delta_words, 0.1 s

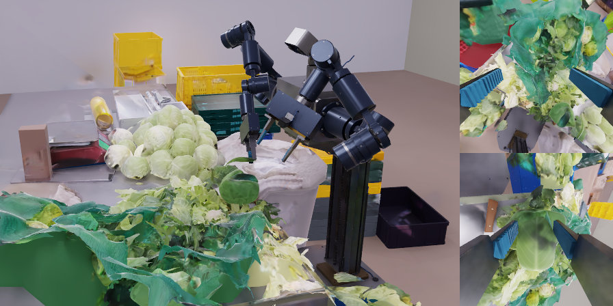R 88 673 1783, 8 79 -60, 18 -61 -77, 48. L 126 488 1369, -54 82 -20, -73 -35 58, 92. Camera 880, 0 34 94, 100 0 0

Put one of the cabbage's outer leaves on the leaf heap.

R left 33 near 17 tipaway 2 ccw 5 tipleft 6 close 3 L right 0 close 1
